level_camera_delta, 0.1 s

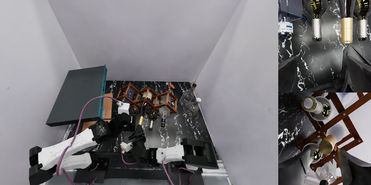R 20 744 277, -35 23 91, -17 -97 18, 53. L -55 665 293, 28 63 72, 96 -15 -24, 86. Camera 875, 2 78 63, 100 -3 0

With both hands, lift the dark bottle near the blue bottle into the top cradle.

R438539520500485473501 L500500500500500500499
